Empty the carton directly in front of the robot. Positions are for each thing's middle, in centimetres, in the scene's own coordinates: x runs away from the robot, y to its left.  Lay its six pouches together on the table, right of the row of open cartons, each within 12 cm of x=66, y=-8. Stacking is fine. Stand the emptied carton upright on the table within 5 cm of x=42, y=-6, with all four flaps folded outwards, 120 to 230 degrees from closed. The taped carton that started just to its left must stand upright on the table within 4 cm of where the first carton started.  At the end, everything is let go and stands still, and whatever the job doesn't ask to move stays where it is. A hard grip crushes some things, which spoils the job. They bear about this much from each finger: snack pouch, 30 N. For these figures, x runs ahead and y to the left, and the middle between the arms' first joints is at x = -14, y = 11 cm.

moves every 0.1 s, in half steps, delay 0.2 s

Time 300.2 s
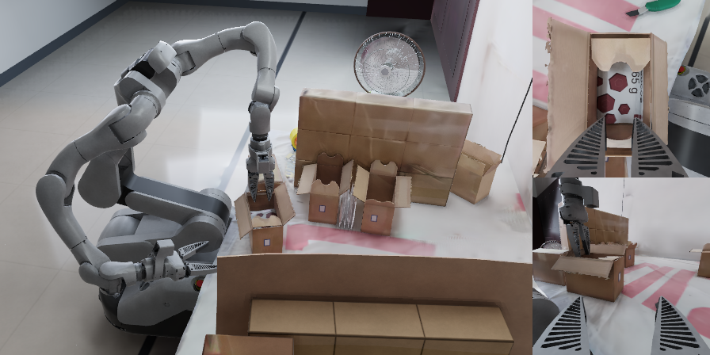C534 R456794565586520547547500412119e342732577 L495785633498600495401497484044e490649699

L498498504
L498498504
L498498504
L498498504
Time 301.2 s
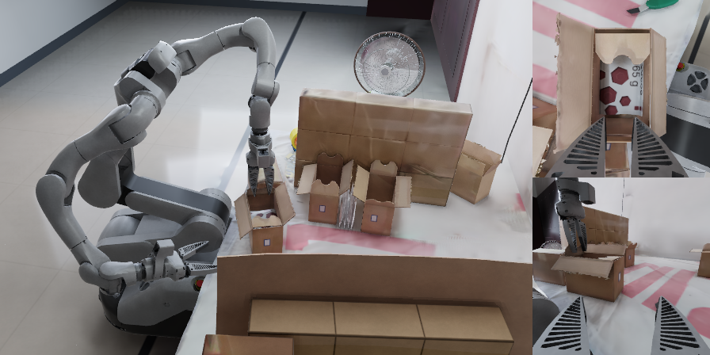C534 R456794565586520547547500412119e342732577 L494783636497600495401497484044e489647705

L499514564
L505502508490498497500
L513488450481498496500
L514484426477500496500
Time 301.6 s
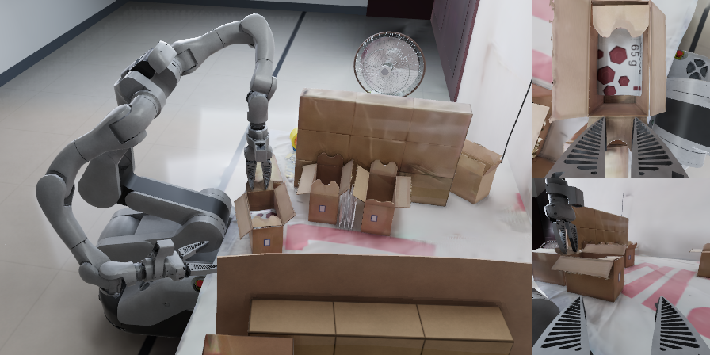C534 R456794565586520547547500412119e342732577 L493785646498600494401497484044e489647713

L505492455488500499500
L505500455486500500500
L509504435477500496500
L508506429475498497500
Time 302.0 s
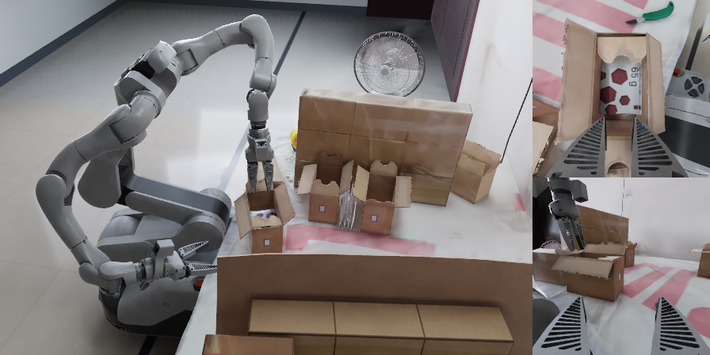C534 R456794565586520547547500412119e342732577 L496782634500598481401497485044e490650717

L507520433476498499500
L509534435474500497500
L502540439474500499500
L498552448478500500500
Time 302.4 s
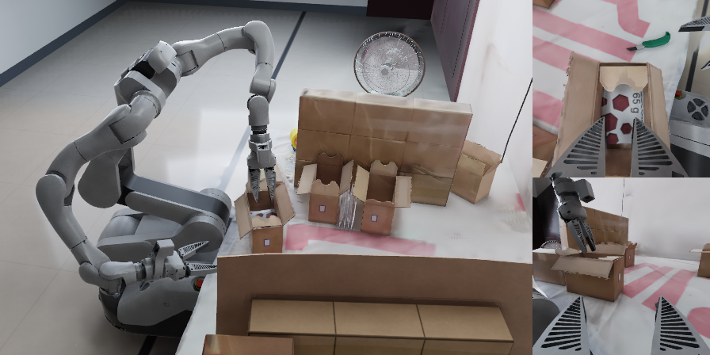C534 R456794565586520547547500412119e342732577 L499785621503594466401498485044e491656720

L499560452480500500500
L498552462484498500500e511576509
L499540458492498501500e512560485
L504536447
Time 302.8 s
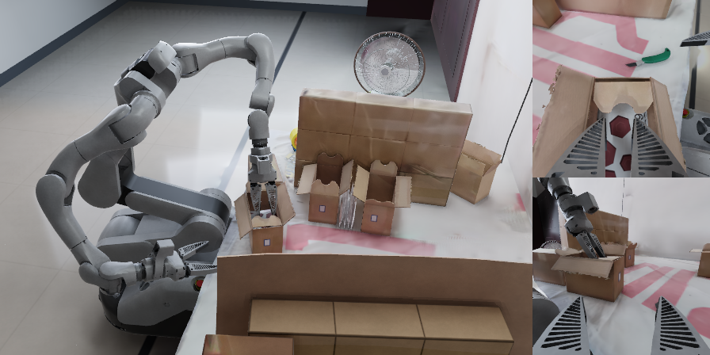C534 R456794565586520547547500412119e342732577 L500794610505588452401498486044e494668721

L506500459
L501464476
L506446483
L506440481
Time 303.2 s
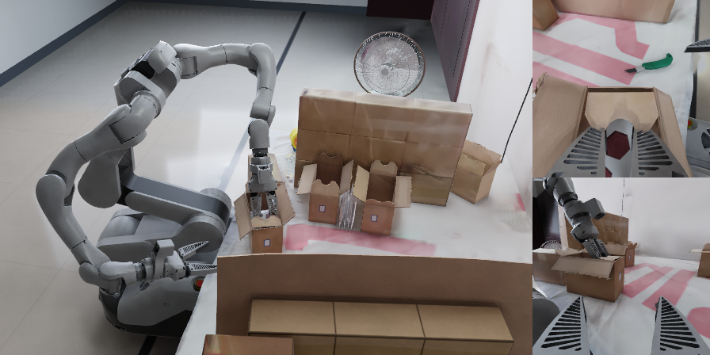C534 R456794565586520547547500412119e342732577 L500797602504587450401496485044e496674717

L507448469
L509458457e503490470
L513480452e506506461
L507506453
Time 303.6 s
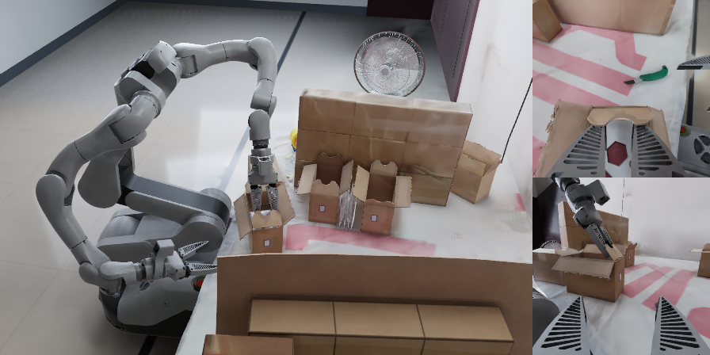C534 R456794565586520547547500412119e342732577 L501784595505586450401497485044e496669713

L505514449
L504514447
L494508499506500501500
L487498548512500503500
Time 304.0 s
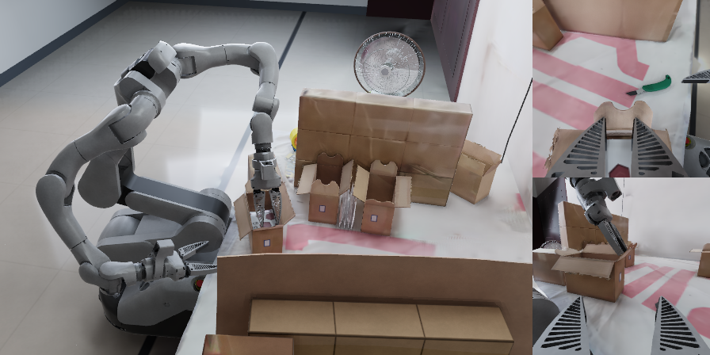C534 R456794565586520547547500412119e342732577 L503784587505587450401497485044e497669706

L493492567512500501500e497488532
L499502568512500501510e498496534
L494518573516500502510
L493520565514500502505
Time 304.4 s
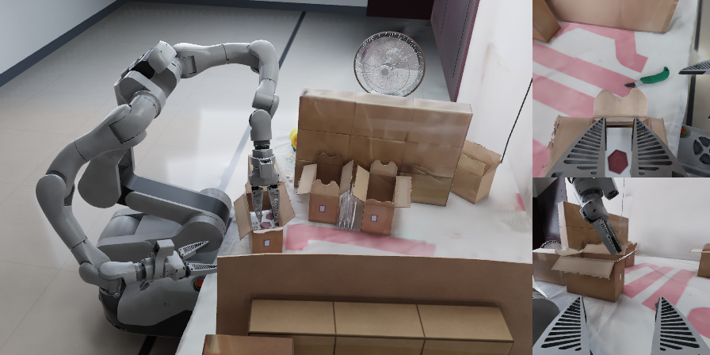C534 R456794565586520547547500412119e342732577 L501784597503591458401497485049e496667707

L496532555512500501512
L496548553512500501511
L495548545512500501506
L499538524506500499506e504530502
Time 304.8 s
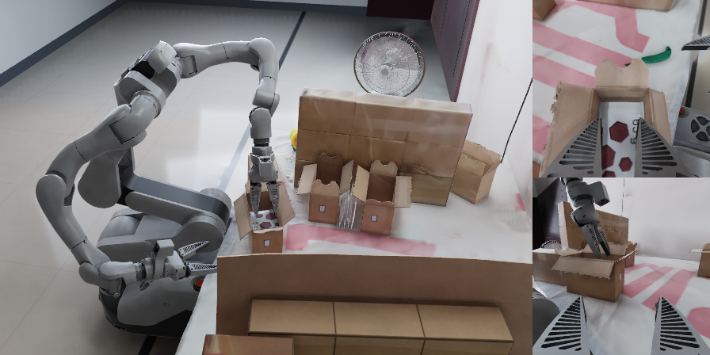C534 R456794565586520547547500412119e342732577 L499789608502594465401496485061e496667710

L499532510502500500506e504532504
L499520506502498500516
L502508504500498500514
L502504496500516500507
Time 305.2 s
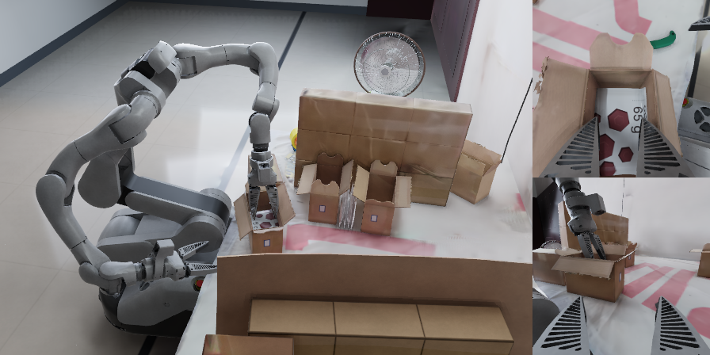C534 R456794565586520547547500412119e342732577 L499796612502595469401497485071e497671711

L501504488500532500506
L498502484502536500506
L498502484502536500506
L500502484500536500506
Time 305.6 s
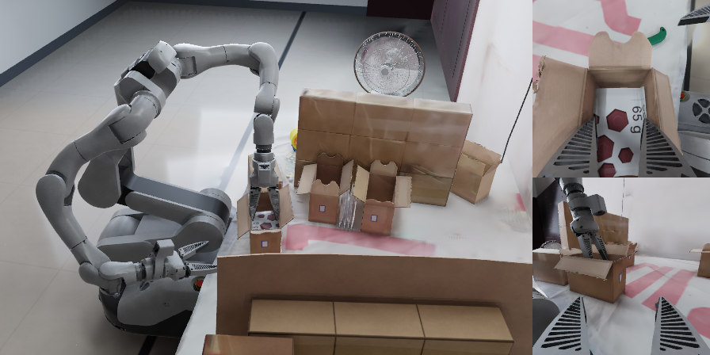C534 R456794565586520547547500412119e342732577 L499796610496595469400497503076e497670708

L500500480500536500506
L500500480500538498506
L500500478498538498507e499496470
L500500478498538500507e499500472
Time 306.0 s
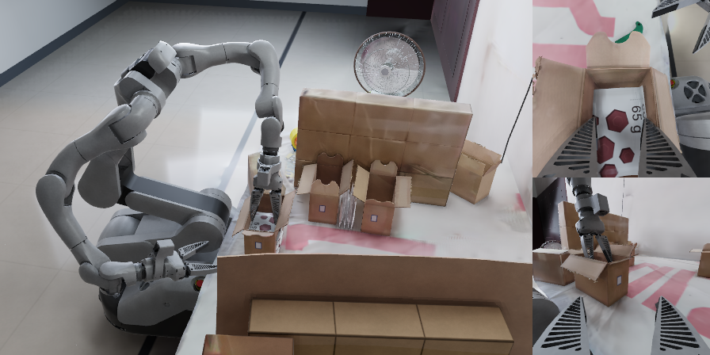C534 R456794565586520547547500412119e342732577 L498796608488595472404496529076e496667703

L498502478498536500506
L500500478498538498506
L500500480500538498506
L500500480500536500506
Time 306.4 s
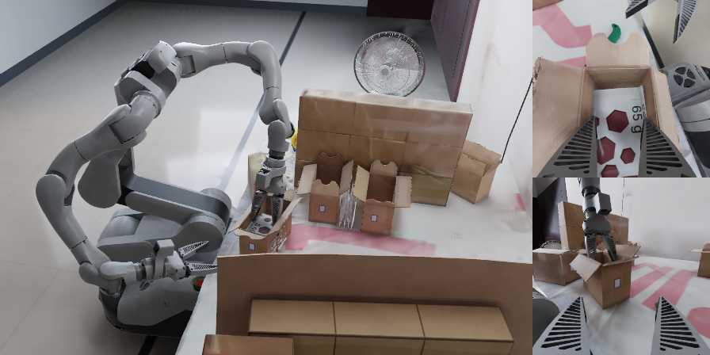C534 R456794565586520547547500412119e342732577 L499796605481595475414496551076e496666697

L498500482500532500506
L498502484498524500506
L497502488498522500506
L497502490500522500506
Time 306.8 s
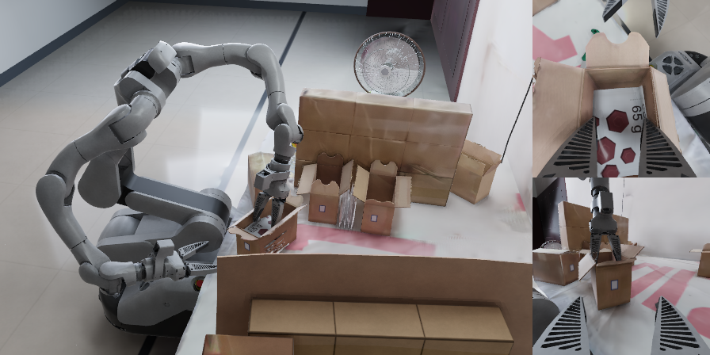C534 R456794565586520547547500412119e342732577 L499796602476595480428496569076e495667689

L497502488500524500506
L497504490500518500506
L497504494500508500493
L498502498500502500493
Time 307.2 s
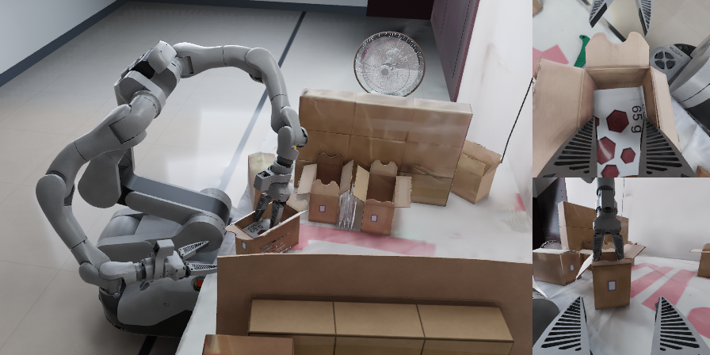C534 R456794565586520547547500412119e342732577 L499796600474595484439496579076e494669685

hold
hold
hold
L500500500
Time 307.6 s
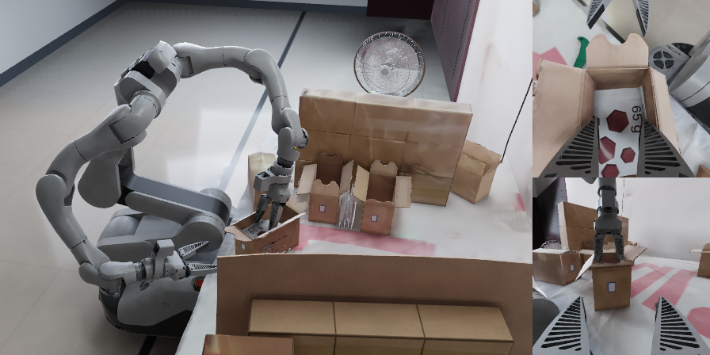C534 R456794565586520547547500412119e342732577 L499796600473595484441496580069e494668684

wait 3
L500470500
L500440500
L502422498
L504424504
Re499494486 L505424508500496500500
Re498492484 L505424510500494500500
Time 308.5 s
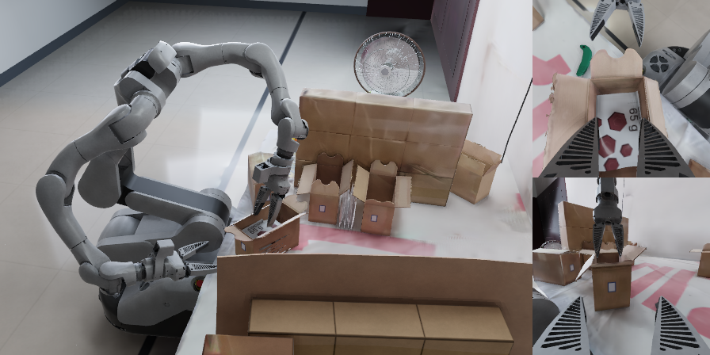C534 R456794565586520547547500412119e342732577 L498785600473595485441496581069e493663686

L506446534502486498500
L504466558504478498500
L507476566506476497500
L507484570506474495500
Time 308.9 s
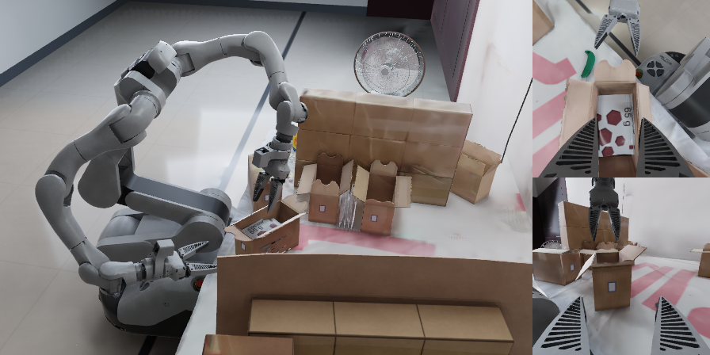C534 R456794565586520547548500412119e341731575 L498773604474595484436496577069e492654693

L506492572506472495500
L506496572506474497500
R522508516504492496500 L506496572506474497540
R542514532507484489500 L504498574506474497540
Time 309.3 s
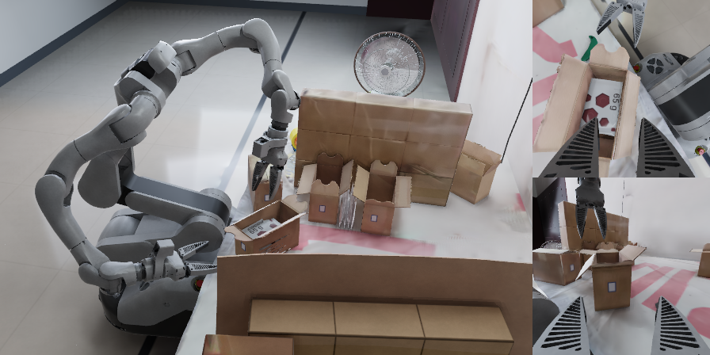C534 R456794565586520547548500412119e342732575 L498771618479596484424494564069e490648706

R554510532508480485500 L504498572504474498531
R556508530506482485500e574554462 L504496572504474498513e485500570
R558510532506482485500e576548462 L504496574506472497506
R553508528504482485500 L502498570506474497500
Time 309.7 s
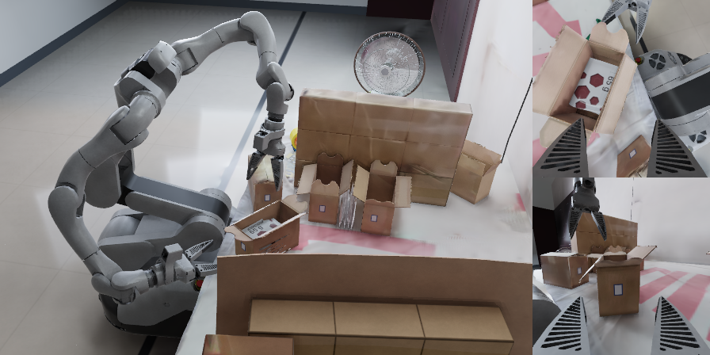C534 R462797571582512556556502417119e351741572 L498772633483597484414493550115e487645718

R560502530503488490500 L504498572506474497500
R562500534501494494500 L502498576506474497500
R552504537e526508483 L502498572506474497500
R541502530e516500478 L502498572506474497500e472514561
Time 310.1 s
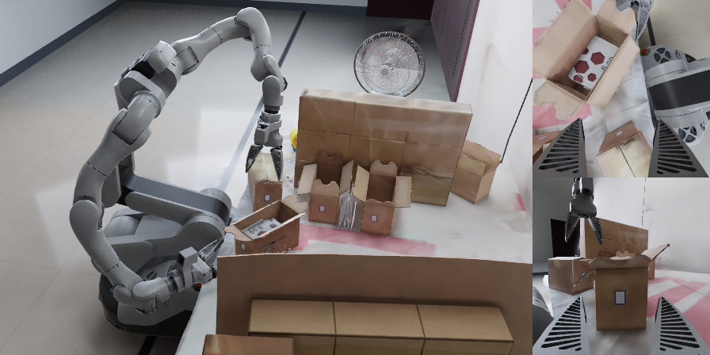C534 R472799578576503564564501424119e364749568 L498772647487598485406493533118e483645730

R532492519 L504498576506474497500e471516564
R528494521 L498502573504474498500
R522498520 L500500572504474498500
R520500516 L500500576506474497500
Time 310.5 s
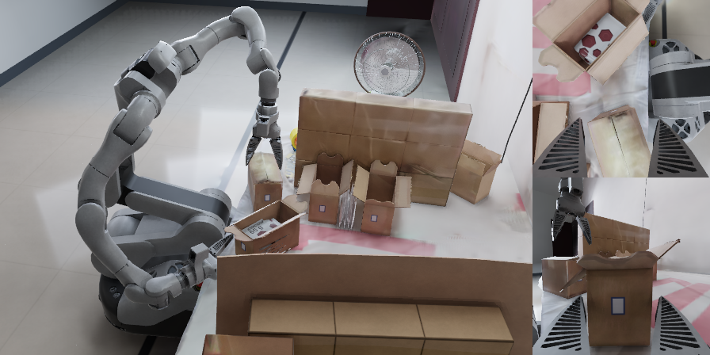C534 R480800583576503565565500424119e366749566 L498772661492599486401494516118e478647741

R516500516e511500489 L502498572506474497500
R511500513e509498487 L500498572506474497500e458494539
R509496505 L500498572506474497500e456492537
R506494503 L509490561504478496500
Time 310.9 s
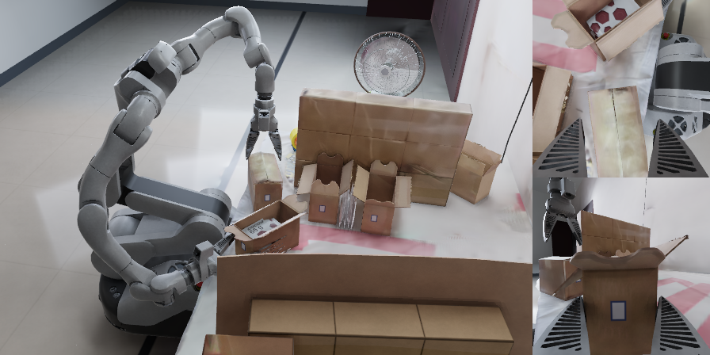C534 R483800586576503565565501424119e367749566 L497772676495599489400495497118e471649751

R506496503 L504494542502486498500
R504496504500498498460 L500498518502494500500
R504496504500498498460 L501498508e496488496
R502496502500500498460 L500498504e496488496
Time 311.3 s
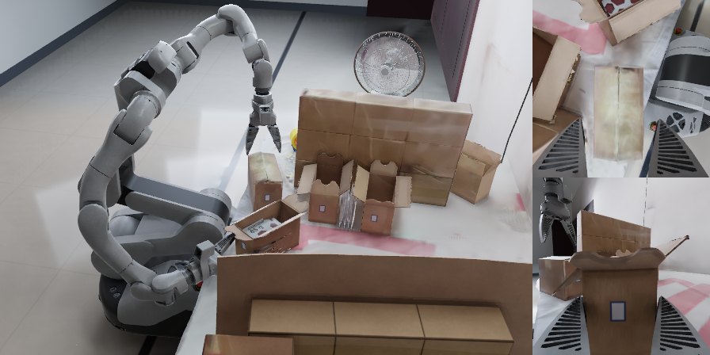C534 R484800587576503565565501424118e367749565 L497772686498600491401496485118e465649757

R502496502500500498460 L506494497
R502498502500500498460 L502496498
R502486502491502491490 L502496498
R502474502482504484490
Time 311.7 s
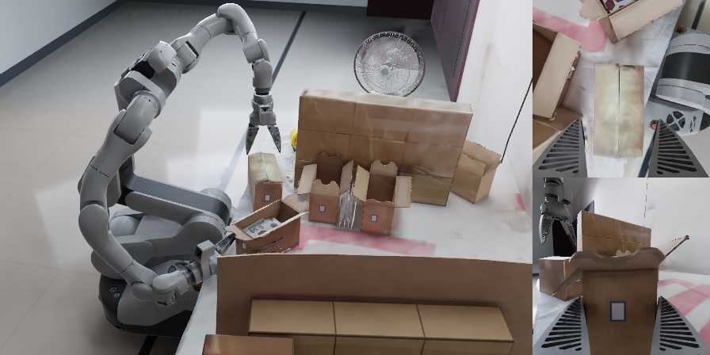C534 R484800587576503565565500424118e367749565 L497772686498600491401496485118e464648756

R502472498476508478490
R500476496471512477490 Le493472491
R504480496471514477490 Le493466487
R506480497471514477490 L514490497
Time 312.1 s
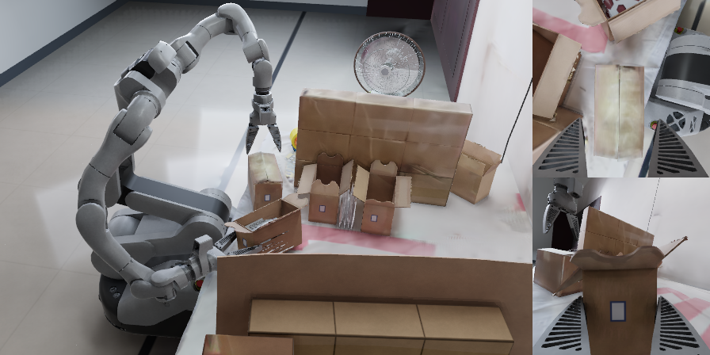C534 R484797587578503562562481423118e366749567 L496772687497600492401496484118e464647756

R504486498484510486490
R504488496487510487490 L494504505
R506490495478510486490 L496504504e493470487
R508488495483510488490 Le492466483
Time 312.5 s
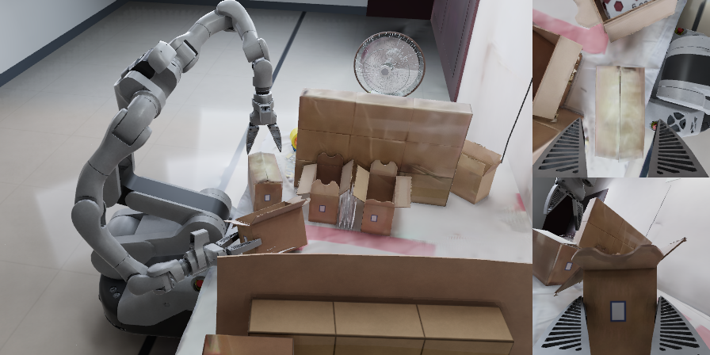C534 R485794588583503556552461424117e364750573 L498771686498600491401497485118e464644755

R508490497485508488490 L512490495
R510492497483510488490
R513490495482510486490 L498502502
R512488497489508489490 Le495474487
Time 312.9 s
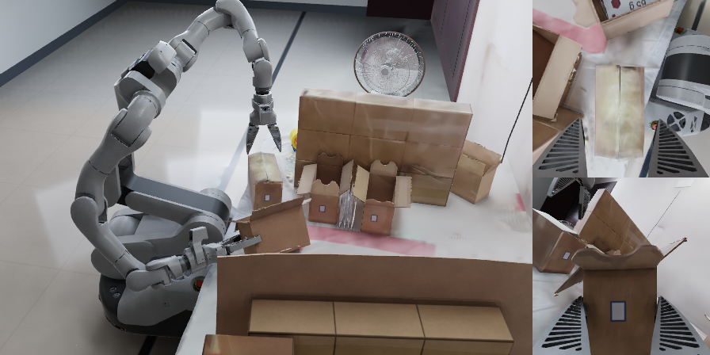C534 R486794587587504550543444430117e364752581 L498771686498600491401497485118e463640753

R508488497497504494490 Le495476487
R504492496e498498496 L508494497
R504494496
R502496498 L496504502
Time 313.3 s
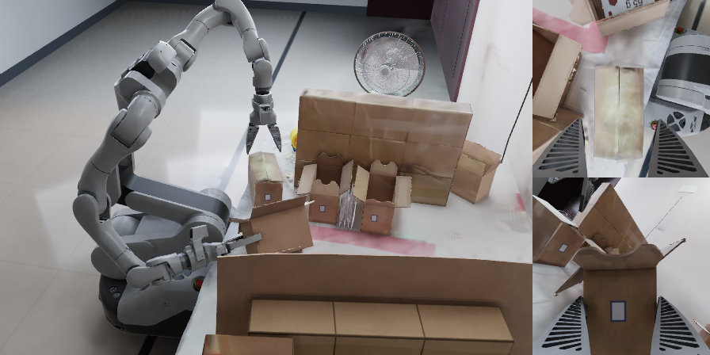C534 R488793587588503547539439431117e365753585 L498771686498600491401497485118e463638752

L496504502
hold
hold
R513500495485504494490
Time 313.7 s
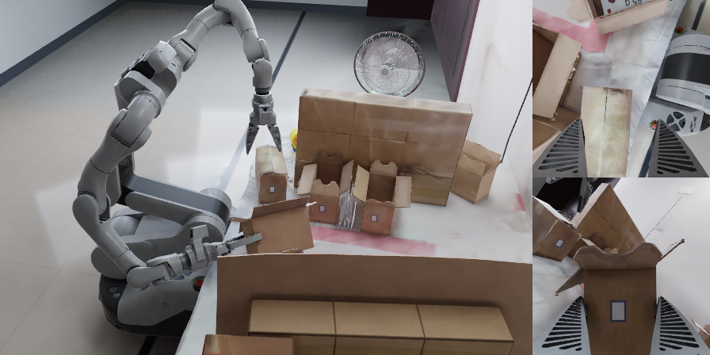C534 R488793587588503547539439431117e366754585 L497772686498600491401497485118e463638751

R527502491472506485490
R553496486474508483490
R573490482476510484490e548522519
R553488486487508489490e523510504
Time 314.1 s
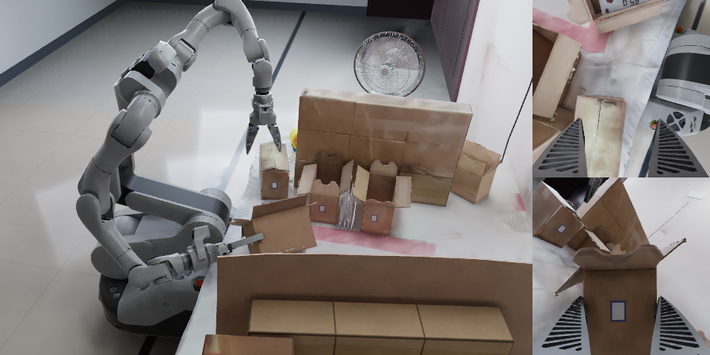C534 R491795586589504545534428439117e369755588 L497772686498600491401497485118e463638751

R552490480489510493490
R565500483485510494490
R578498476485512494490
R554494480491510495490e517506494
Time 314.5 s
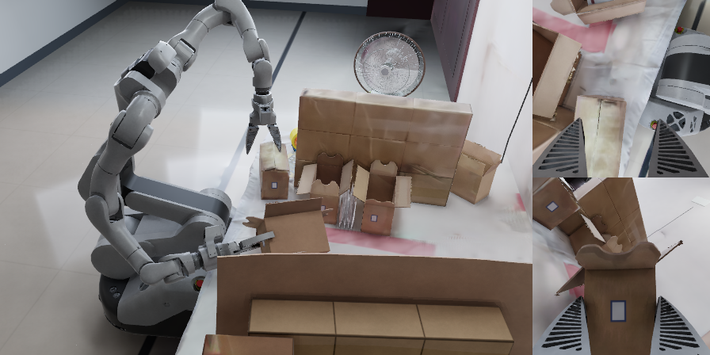C534 R502794584592503540526419447117e375758590 L497772686498600491401497485118e463638751

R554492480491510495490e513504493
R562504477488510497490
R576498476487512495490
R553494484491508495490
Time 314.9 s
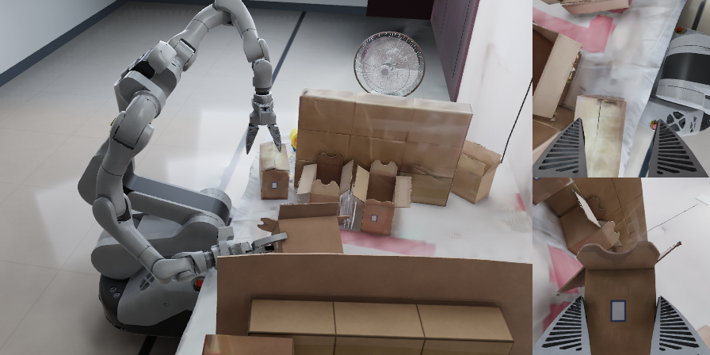C534 R513795581594504533520414453117e381760591 L497772686498600491401497485118e463638751

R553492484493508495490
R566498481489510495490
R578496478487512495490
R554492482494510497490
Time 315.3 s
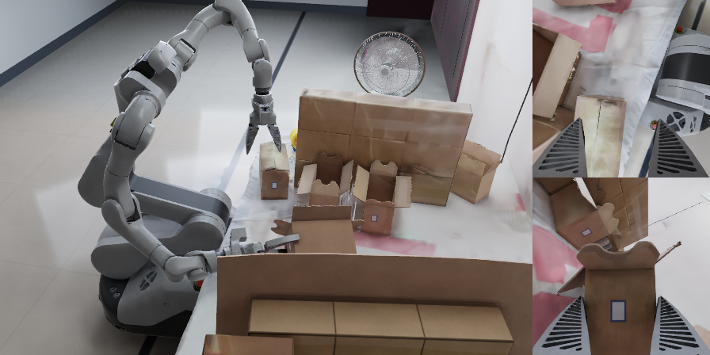C534 R525795578596504528515410458117e388762593 L497772686498600491401497485118e463638751

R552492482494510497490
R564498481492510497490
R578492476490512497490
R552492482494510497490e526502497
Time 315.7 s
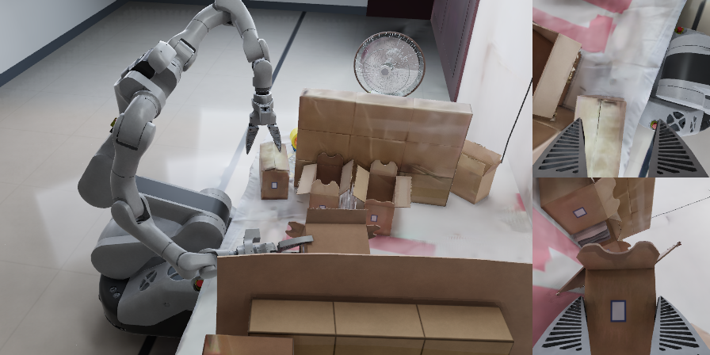C534 R536796575598504521512407464116e395763595 L497772686498600491401497485118e463638751

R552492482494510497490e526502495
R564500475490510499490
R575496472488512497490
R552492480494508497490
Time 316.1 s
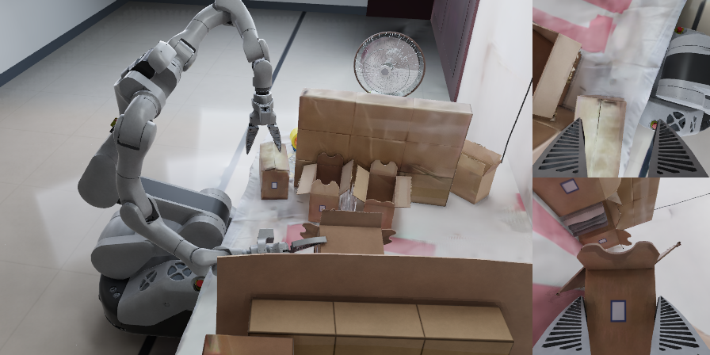C534 R548796573599504515509405469116e401763595 L497772686498600491401497485118e463638751

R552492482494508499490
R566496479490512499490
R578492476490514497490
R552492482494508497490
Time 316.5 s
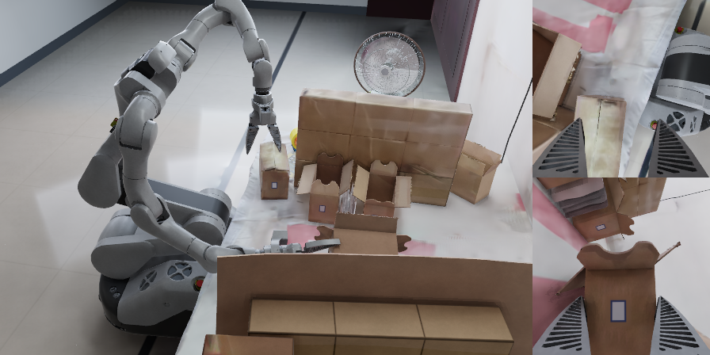C534 R559797570599505509507403475116e410763595 L497772686498600491401497485118e463638751

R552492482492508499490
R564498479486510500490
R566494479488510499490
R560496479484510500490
